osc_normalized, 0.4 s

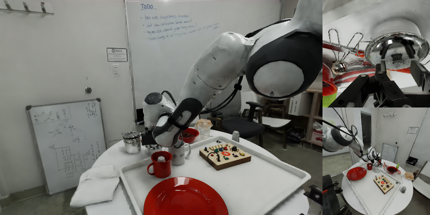R 833 159 65, 54 -23 -81, 40 92 1, 38. Camera 122 488 450, 85 -46 -25, -48 -88 -4

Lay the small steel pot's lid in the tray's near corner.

[-0.001, 0.001, -0.001, 0.000, 0.001, 0.000, 0.11]
